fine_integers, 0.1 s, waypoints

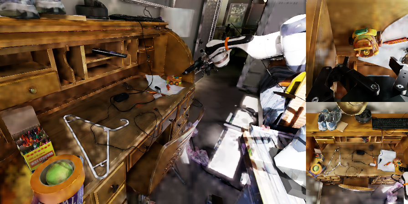R 486 -686 98, 74 -5 -67, 8 100 1, 84. Camera 369 458 445, 25 -84 -48, -94 -32 7
48607,-68641,9790,909,23033,-298,8372

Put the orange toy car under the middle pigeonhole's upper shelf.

50236,-68576,8170,529,21424,-208,8339
